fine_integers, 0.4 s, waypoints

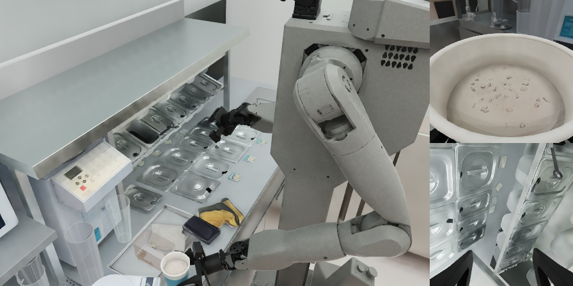R 430 -161 283, 73 -33 -60, 66 13 74, 58. L 327 411 75, 81 53 -23, 55 -84 0, 77. Camera -34 1020 1061, 30 -77 -56, -93 -36 0
42965,-16116,28296,16066,15682,4079,5793,32691,41118,7514,-21232,-6356,-16861,7722

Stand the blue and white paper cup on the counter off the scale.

42964,-16114,28295,16070,15684,4077,5974,32454,40999,7218,-21357,-6404,-16747,8998
